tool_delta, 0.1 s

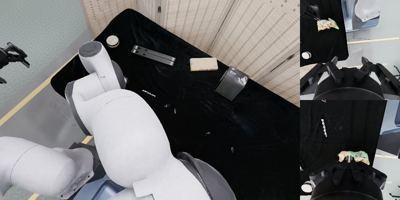R -176 712 310, 0 100 1, -56 0 -83, 7. L -485 507 298, 0 100 -1, -70 0 -71, 85. Camera 821, 0 93 36, 100 0 0

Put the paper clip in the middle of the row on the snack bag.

R488501503499500501493 L500500500500500500501
